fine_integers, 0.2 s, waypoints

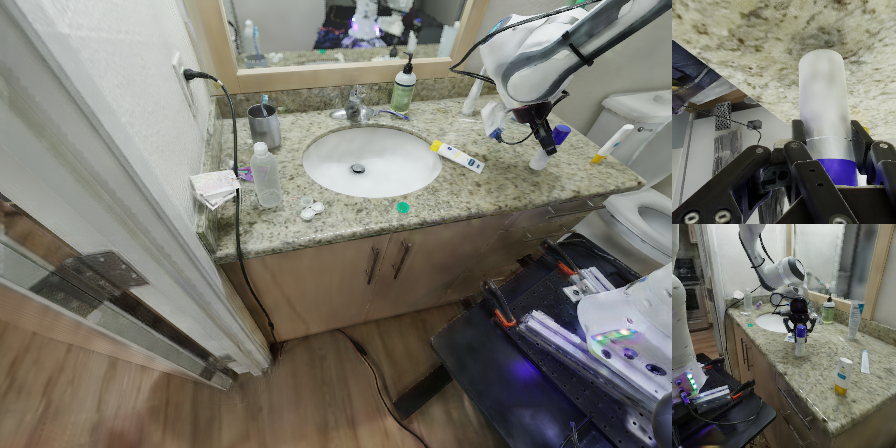R 373 -228 82, -51 -50 -69, 71 -71 -1, 35. Camera 148 584 495, 53 -34 -78, -51 -86 3
37340,-22828,8155,24475,10171,-10439,3528

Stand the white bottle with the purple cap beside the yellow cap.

37339,-22811,7077,24492,10201,-10384,34
